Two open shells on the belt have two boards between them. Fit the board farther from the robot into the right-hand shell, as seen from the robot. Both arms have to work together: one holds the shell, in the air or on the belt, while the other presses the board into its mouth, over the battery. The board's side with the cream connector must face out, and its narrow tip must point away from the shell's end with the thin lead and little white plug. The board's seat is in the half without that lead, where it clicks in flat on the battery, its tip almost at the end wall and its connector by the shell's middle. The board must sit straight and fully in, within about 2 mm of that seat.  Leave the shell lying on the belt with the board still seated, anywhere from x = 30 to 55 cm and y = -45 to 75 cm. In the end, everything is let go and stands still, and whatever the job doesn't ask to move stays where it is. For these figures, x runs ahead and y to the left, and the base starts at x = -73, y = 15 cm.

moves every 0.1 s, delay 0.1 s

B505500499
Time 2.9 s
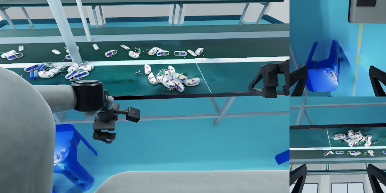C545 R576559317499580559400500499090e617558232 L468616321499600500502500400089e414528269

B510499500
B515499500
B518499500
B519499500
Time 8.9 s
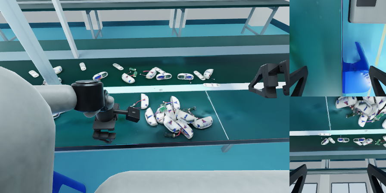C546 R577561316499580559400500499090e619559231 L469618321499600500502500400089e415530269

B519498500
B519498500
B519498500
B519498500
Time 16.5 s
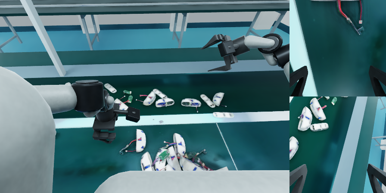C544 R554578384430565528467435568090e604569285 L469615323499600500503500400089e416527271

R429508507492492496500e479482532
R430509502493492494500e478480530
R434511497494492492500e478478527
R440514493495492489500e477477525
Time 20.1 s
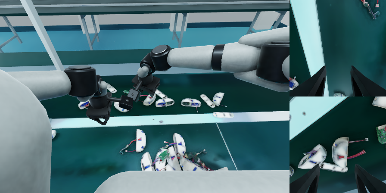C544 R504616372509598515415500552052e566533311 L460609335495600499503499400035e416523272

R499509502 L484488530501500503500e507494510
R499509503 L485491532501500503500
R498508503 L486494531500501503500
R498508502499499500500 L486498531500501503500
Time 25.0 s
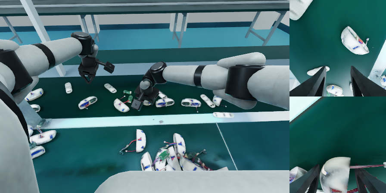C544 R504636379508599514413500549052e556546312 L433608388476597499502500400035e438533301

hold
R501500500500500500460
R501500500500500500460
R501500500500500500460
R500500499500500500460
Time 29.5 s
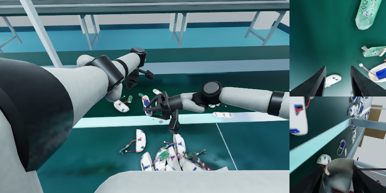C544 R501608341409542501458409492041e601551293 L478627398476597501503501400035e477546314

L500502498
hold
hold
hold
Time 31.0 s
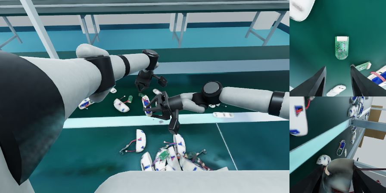C544 R501608341409542500458410492041e601551293 L495626392476597506475500403035e473542312

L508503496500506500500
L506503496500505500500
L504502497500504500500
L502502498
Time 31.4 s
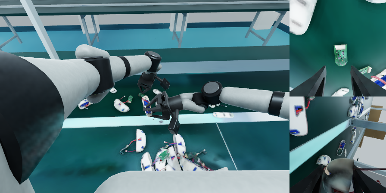C544 R501608341409542500458410492041e601551293 L498627391477597508468500405035e473542312

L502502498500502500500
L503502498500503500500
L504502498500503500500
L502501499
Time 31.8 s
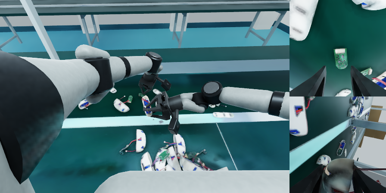C544 R501608341409542500458410492041e601551293 L500627390477597509465500406035e473542312

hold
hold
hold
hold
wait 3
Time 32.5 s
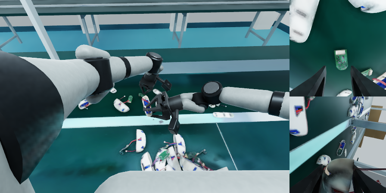C544 R501608341409542500458410492041e601551293 L500627390477597509464500407035e473542312

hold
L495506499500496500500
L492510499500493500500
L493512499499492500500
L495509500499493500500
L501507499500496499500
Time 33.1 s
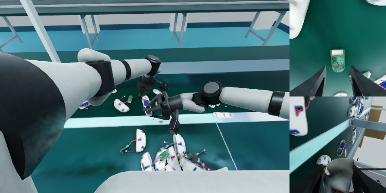C544 R501608341409542500458410492041e601551293 L497631390476597507473500404035e473544312

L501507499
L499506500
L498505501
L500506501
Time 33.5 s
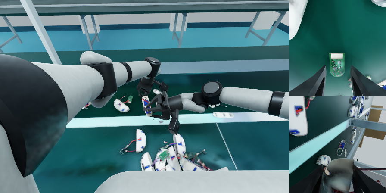C544 R501608341409542500458410492041e601551293 L496633390476597506474500403035e474545312

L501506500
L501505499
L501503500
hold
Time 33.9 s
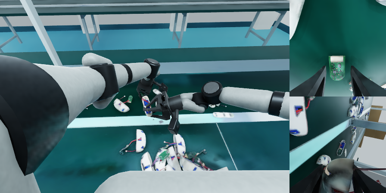C544 R501608341409542500458410492041e601551293 L496634390476597506474500403035e475546312

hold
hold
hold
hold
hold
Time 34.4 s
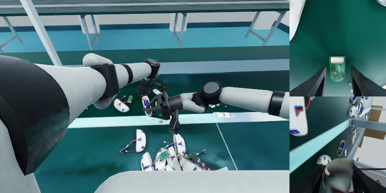C544 R501608341409542500458410492041e601551293 L496635390476597506474500403035e475546312

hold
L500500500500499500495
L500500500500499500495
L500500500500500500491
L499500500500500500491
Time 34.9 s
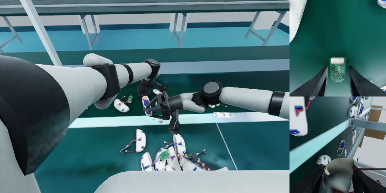C544 R501608341409542500458410492041e601551293 L496635390477597506474500403028e476546312

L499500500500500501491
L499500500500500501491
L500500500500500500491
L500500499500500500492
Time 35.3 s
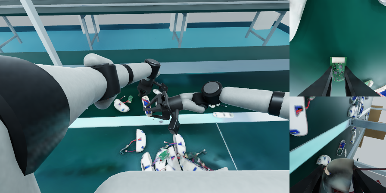C544 R501608341409542500458410492041e601551293 L496635390476597507474500403017e476546312

L500500499500500500495
L500500500500499500495
L501477497499503498505
L500455494499507497500
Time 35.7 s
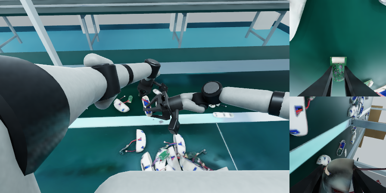C544 R501608341409542500458410492041e601551293 L498634388478597505473499404016e472543311

L494443495500511497500
L487445496501512496500
L488462489499515495500
L491474487499516495500
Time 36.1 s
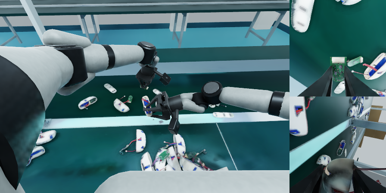C544 R501608341409542500458410492041e601551293 L498615386486599509457502410016e460534309

L492481486499516495500
L494482486499517494500
L495483487499517494500
L495484488499516493500
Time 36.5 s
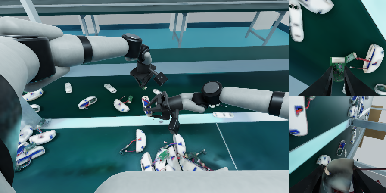C544 R501608341409542500458410492041e601551293 L497608378497600507433503426016e448527305

L497484488499516493500
L497484488499516493500
L498484487499516493500
L498485487500517493500
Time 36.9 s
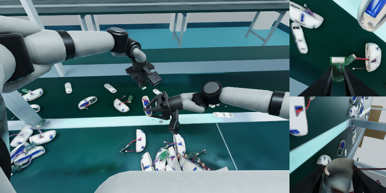C544 R501608341409542500458410492041e601551293 L497602372508600504418509444016e442525301

L498485486500517493500
L497486485499516493500
L498487484499516493500
L499488482499517493500
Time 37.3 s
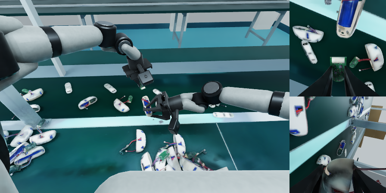C544 R501608341409542500458410492041e601551293 L497596366519598500408517466016e439523299

L501493480499513495500
L501498481499508497500
L502500484499506497500
L500500487499505498500
